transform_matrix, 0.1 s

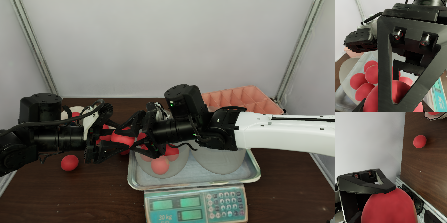R 213 114 258, 15 92 -37, 7 -38 -92, 68. L 214 126 259, 31 -90 -31, -95 -28 -12, 57. Camera -162 14 657, 77 -1 -64, -1 -100 0
right matrix: 0.986 0.073 0.148 0.213 -0.110 -0.382 0.918 0.114 0.123 -0.921 -0.368 0.258; gripper: 0.068
left matrix: -0.025 -0.952 0.306 0.214 -0.332 -0.281 -0.900 0.126 0.943 -0.124 -0.309 0.259; gripper: 0.057

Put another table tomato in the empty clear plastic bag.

right matrix: 0.985 0.069 0.156 0.217 -0.120 -0.373 0.920 0.122 0.122 -0.925 -0.359 0.258; gripper: 0.063
left gripper: 0.054
